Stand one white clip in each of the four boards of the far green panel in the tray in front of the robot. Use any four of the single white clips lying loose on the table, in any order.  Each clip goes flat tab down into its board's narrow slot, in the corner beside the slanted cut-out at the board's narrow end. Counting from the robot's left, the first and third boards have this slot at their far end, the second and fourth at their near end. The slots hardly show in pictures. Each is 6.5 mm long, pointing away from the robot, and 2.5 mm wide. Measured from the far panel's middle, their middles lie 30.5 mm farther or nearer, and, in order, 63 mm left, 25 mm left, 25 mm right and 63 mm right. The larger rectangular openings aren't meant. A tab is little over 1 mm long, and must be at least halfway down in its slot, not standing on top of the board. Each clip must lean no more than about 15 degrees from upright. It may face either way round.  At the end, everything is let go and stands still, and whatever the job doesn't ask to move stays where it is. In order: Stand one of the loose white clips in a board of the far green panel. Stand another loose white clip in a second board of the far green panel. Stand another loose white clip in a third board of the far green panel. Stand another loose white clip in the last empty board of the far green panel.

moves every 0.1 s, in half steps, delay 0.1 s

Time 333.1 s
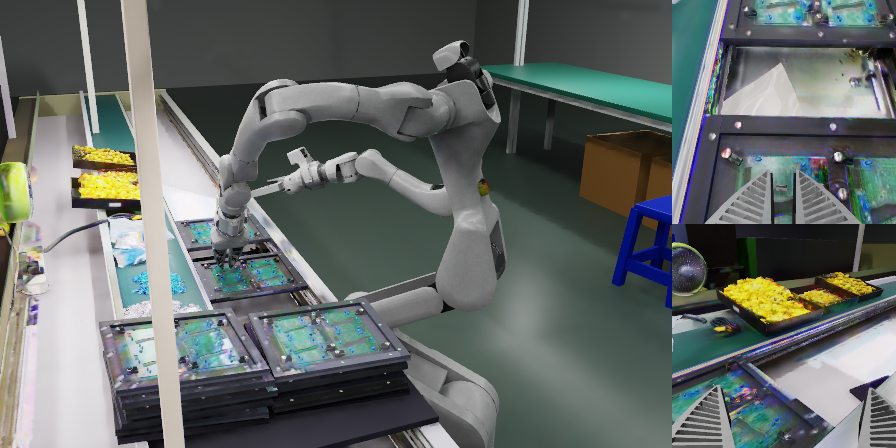C520 R440673811414533539541498591118e584660738 L425698714483585549595500533017e474560626 E500530

hold
hold
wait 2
L497502499
L497502499499498498500
L496504500499496498500
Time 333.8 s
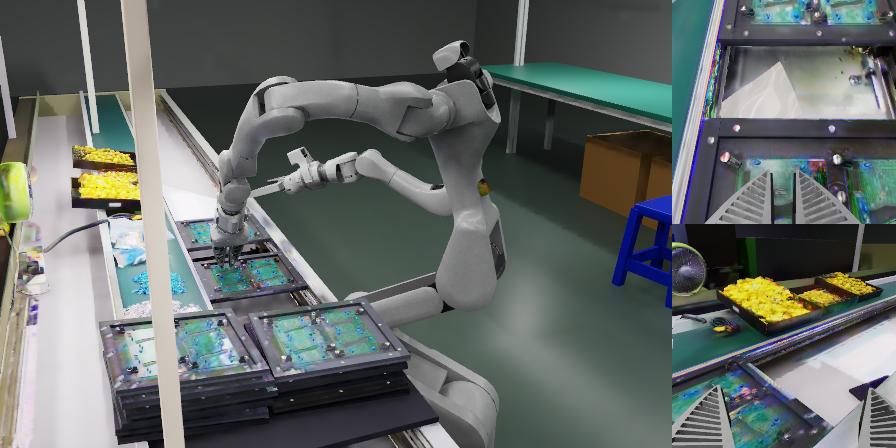C520 R440673811414533539541498591118e584660738 L425698714483586549594500533017e474559628 E500530

L498504501
hold
hold
L500502500498498501483
L500502500498498501483
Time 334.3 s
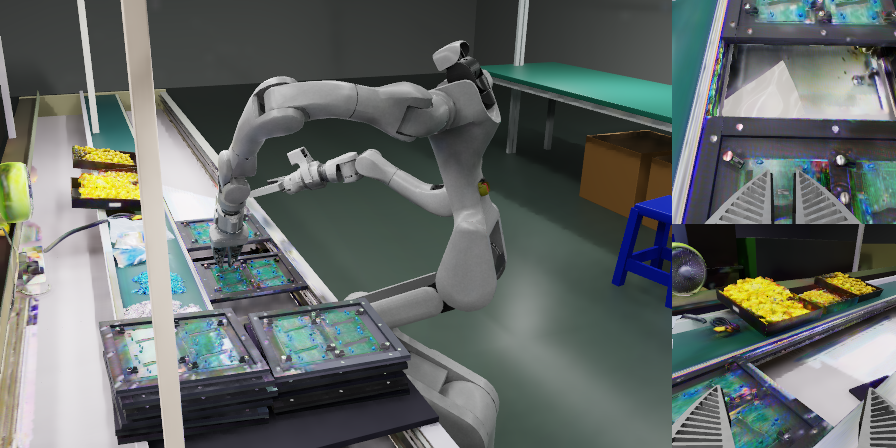C520 R440673811414533539541498591118e584660738 L424699714482586548594500534007e473559629 E500530

L503500503500500500494
L501500502500500500494
L501500502500500500494
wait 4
L501490497500502500494
L503480497500506500494
L505478490505506502494
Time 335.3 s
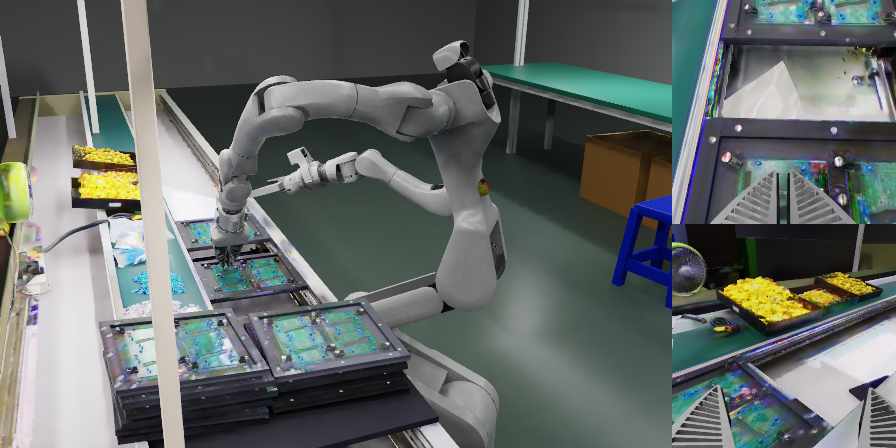C520 R440673811414533539541498591118e584660738 L425697715483586548595500533007e474560626 E500530

L508484482512502504494
L526490466519500505494
L537492451522498506494
L535492452521496505494
L526488462519498505494
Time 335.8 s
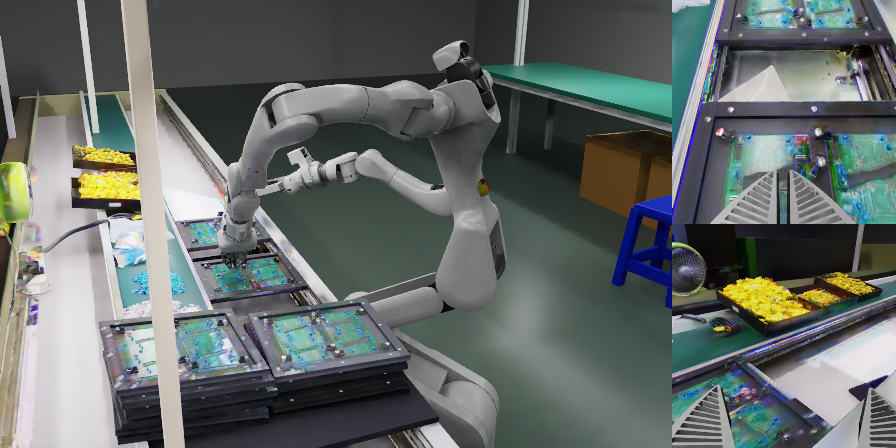C520 R440673811414533539541498591118e584660738 L432696706480578559595500531007e480562611 E500530

L524490467517498506494
L521490472515498505494
L517490478512500504494
L512492482510500503494
L511494485507500502494e530522462
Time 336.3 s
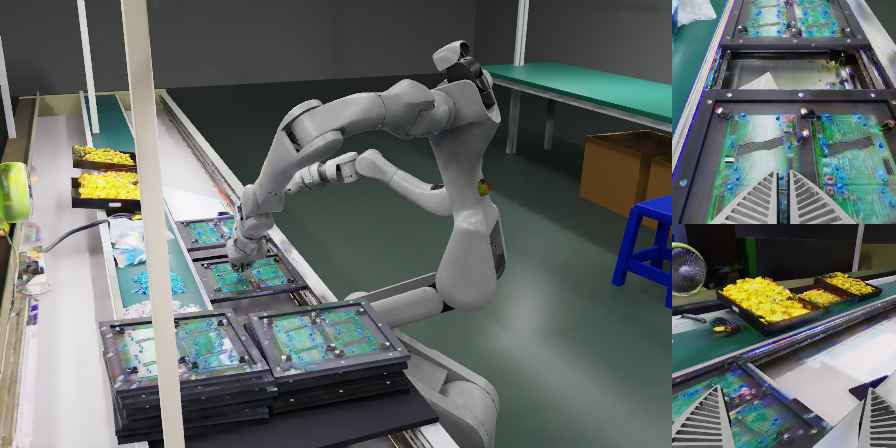C520 R440673811414533539541498591118e584660738 L438695698477571567595500532007e488568597 E500530

L509500490e522520474
L509508490
L510512492
L507510495
L506512498
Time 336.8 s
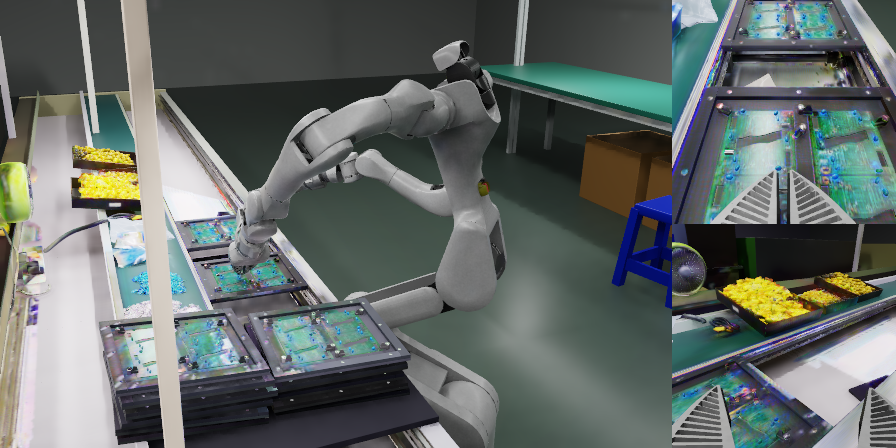C520 R440673811414533539541498591118e584660738 L439695697477569568595500532007e491570593 E500530

L504512499
L500510500
L497506499
hold
hold
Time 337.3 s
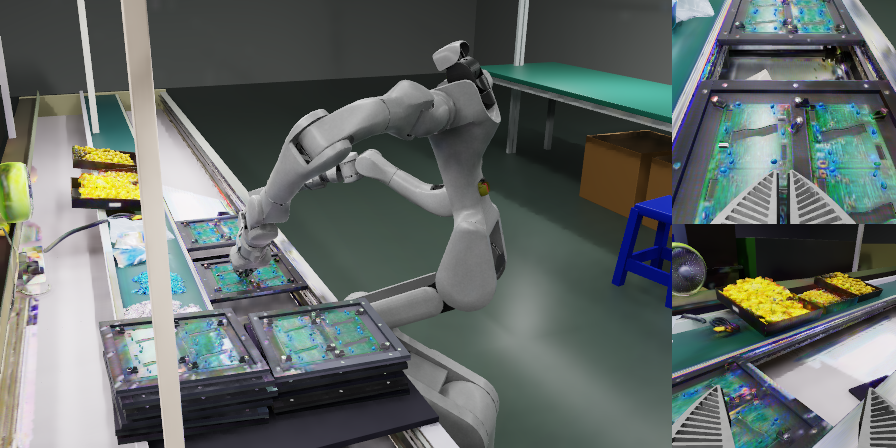C520 R440673811414533539541498591118e584660738 L440697697478569568595500531007e490571594 E500530

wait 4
L499502498
hold
L502504499
hold
L500504500
hold
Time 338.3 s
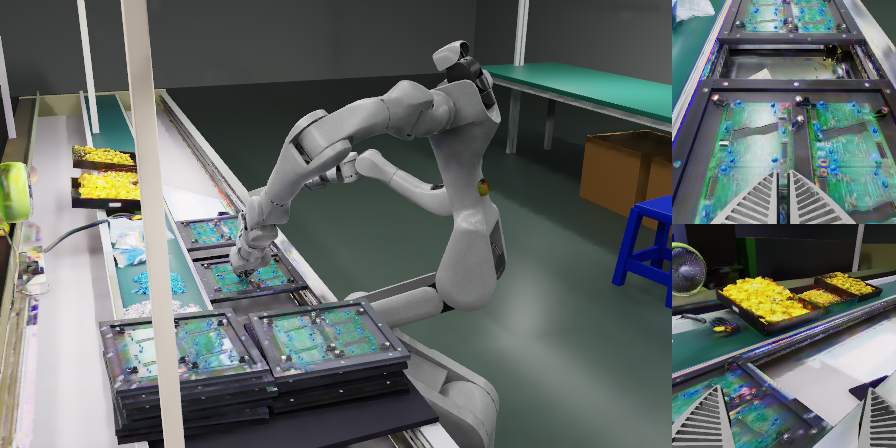C520 R440673811414533539541498591118e584660738 L440698697477569568595500531007e490571594 E500530

L497502499
L497502499
L500502500
L500502500
L498502501
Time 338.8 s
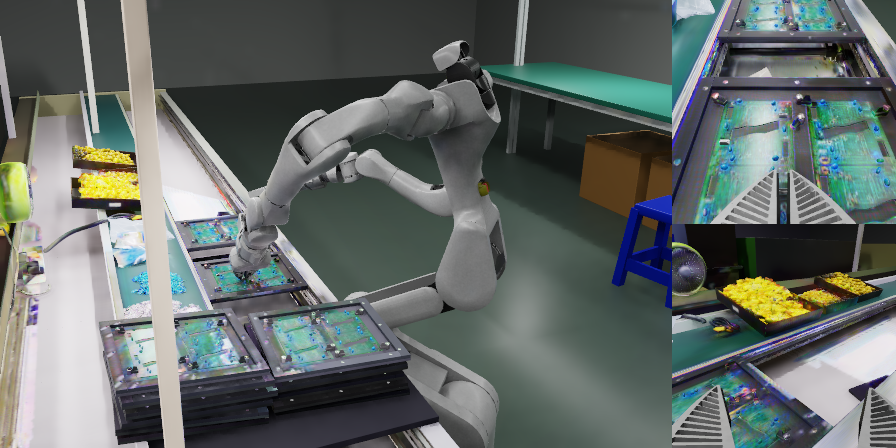C520 R440673811414533539541498591118e584660738 L439698696477569568595500531007e489572594 E500530

L500504500
L500504500
hold
hold
hold
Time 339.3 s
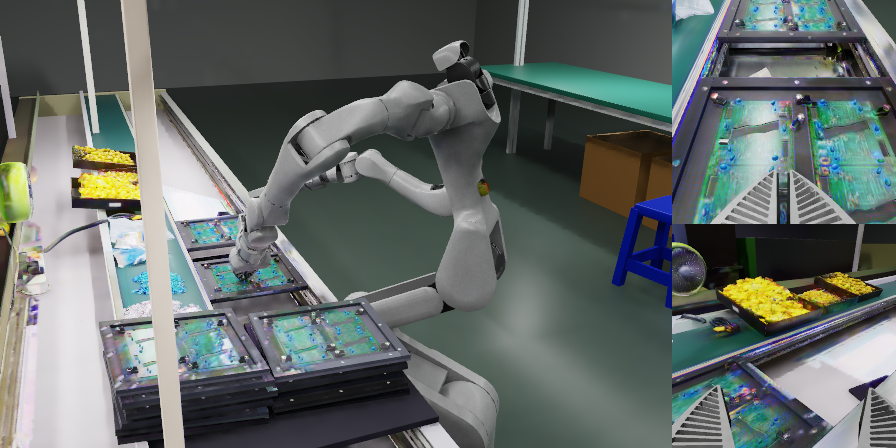C520 R440673811414533539541498591118e584660738 L439699697477569569595500531007e489572595 E500530

hold
L499502498500498500514
L499502498500498500507
L502502499500498500505
hold
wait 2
